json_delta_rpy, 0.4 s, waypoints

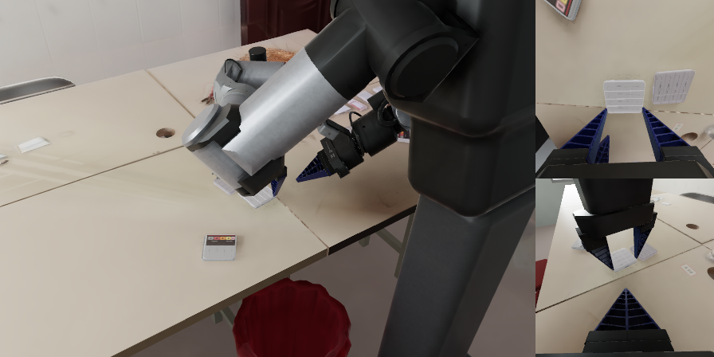R 286 114 43, 33 79 -51, 92 -39 0, 0. L 317 192 34, 1 -5 -100, 99 13 0, 67. Camera -401 645 727, 66 -42 -62, -54 -84 1

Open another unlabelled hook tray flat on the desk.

{"right": {"position": {"x": 4.5, "y": 26.2, "z": -14.8}, "rotation": {"roll": 0.6, "pitch": 0.1, "yaw": 0.4}}, "left": {"position": {"x": -1.8, "y": -0.3, "z": -11.5}, "rotation": {"roll": 0.2, "pitch": 0.4, "yaw": -1.5}, "grip": 0.53}}
